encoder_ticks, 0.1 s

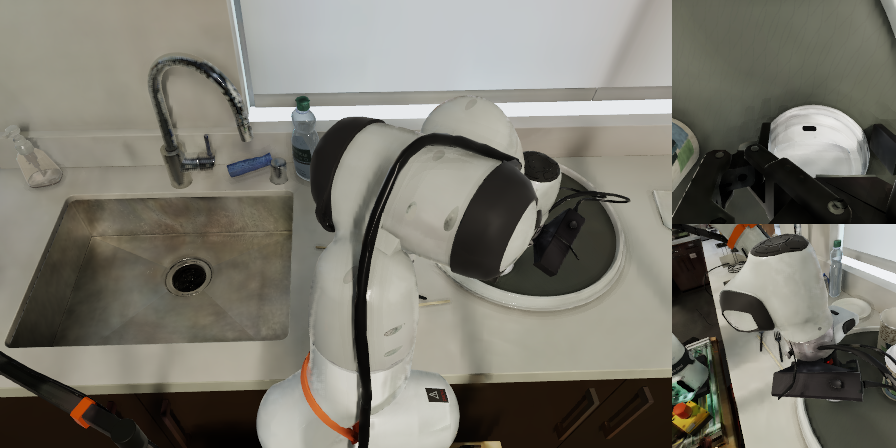R joints 2 6 -42 -144 13 160 -103, 395 -339 32, 17 -13 -98, -77 61 -21, 83. Camera -241 36 913, 65 -2 -76, -4 -100 0
2076,2114,1573,413,2200,3872,876,83

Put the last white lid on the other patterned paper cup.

2075,2113,1570,412,2196,3872,876,83
